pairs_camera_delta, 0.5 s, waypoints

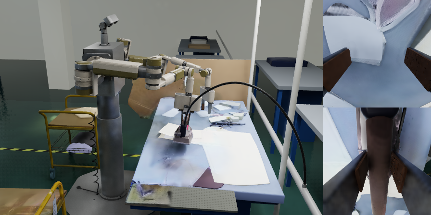R 137 86 1810, -8 94 34, -97 -15 17, 30. L 336 19 2344, -1 94 34, 42 31 -85, 83. Camera 869, 0 -94 -34

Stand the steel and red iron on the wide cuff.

R: position x=-49 y=-14 z=+175 rotation rx=+1.7 ry=-1.3 rz=+2.6 grip=-30 | L: grip=+1
